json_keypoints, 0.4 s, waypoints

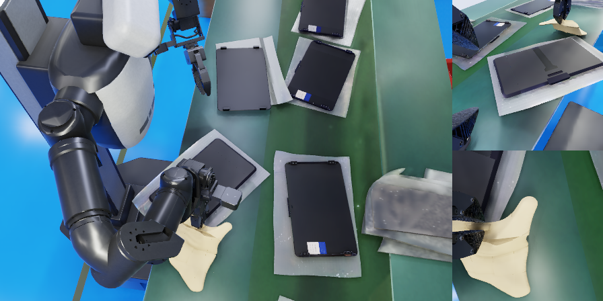R 263 -220 87, 5 -15 -99, -26 -96 13, 9. L 210 208 172, 35 -61 -71, -35 61 -71, 80. Camera 404 -660 1242, -7 52 -85, 99 14 0
{"right": {"points": [257.5, -202.2, 205.9, 267.2, -206.4, 85.5, 259.5, -234.2, 89.4]}, "left": {"points": [167.6, 282.1, 256.6, 192.7, 239.1, 136.4, 227.5, 177.6, 207.4]}}

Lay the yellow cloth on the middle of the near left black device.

{"right": {"points": [251.6, -179.8, 207.1, 260.1, -185.0, 87.1, 255.3, -204.3, 89.2]}, "left": {"points": [167.5, 281.7, 256.8, 192.7, 238.8, 136.7, 227.4, 177.4, 207.5]}}
